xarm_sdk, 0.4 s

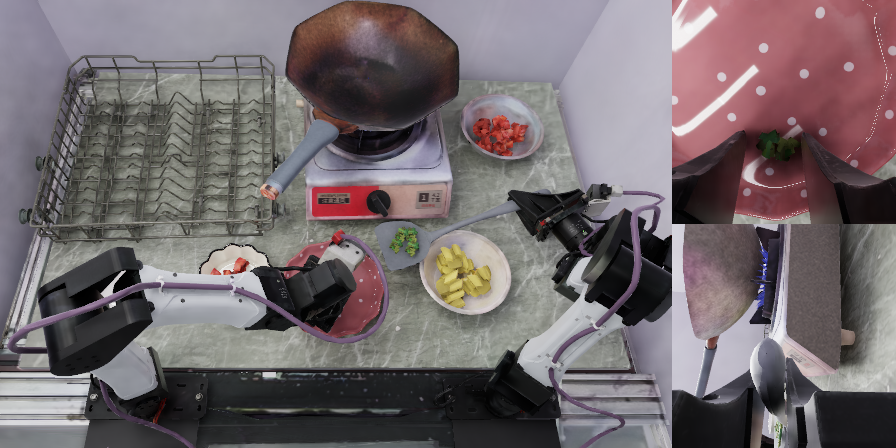R 347 -356 124, 87 48 -3, 5 -16 -99, 13. L 166 10 30, 50 -34 -80, -57 -82 -1, 43. Camera -179 23 956, 48 -4 -87, -1 -100 4
right.set_servo_cartesian([347.0, -355.9, 123.6, -92.0, -9.3, -60.7])
right.set_gripper_position(120)
left.set_servo_cartesian([166.1, 9.9, 30.2, -179.4, -37.0, -35.0])
left.set_gripper_position(410)

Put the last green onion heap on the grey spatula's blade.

right.set_servo_cartesian([347.0, -355.9, 123.6, -92.0, -9.4, -60.7])
right.set_gripper_position(0)
left.set_servo_cartesian([166.0, 11.6, 30.7, -179.4, -36.9, -34.8])
left.set_gripper_position(38)
